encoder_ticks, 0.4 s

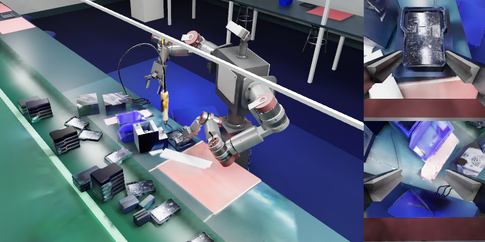R joints 137 -28 -87 -123 84 130 12, 324 -463 197, 33 1 -94, 62 -76 20, 82. L joints 34 97 4 -83 -33 55 -41, 244 -103 19, 13 -55 -83, -97 -24 0, 83. Camera 823 1473 1320, -28 -78 -56, -94 34 0
3602,1733,1063,653,2998,3529,2182,82,2437,3153,2092,1098,1671,2673,1582,83

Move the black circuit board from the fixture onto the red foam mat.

3611,1726,1059,650,2998,3537,2188,82,2432,3183,2098,1148,1666,2652,1585,43
